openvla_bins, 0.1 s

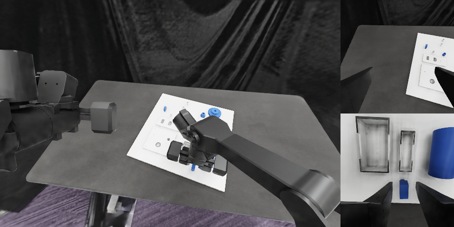R 87 182 520, 4 58 82, 95 23 -21, 32. L -200 -9 366, 7 -19 98, 100 7 -5, 86. Camera 555, -1 -64 -77

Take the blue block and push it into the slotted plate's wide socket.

128 126 129 107 124 133 95 128 128 128 128 128 128 255
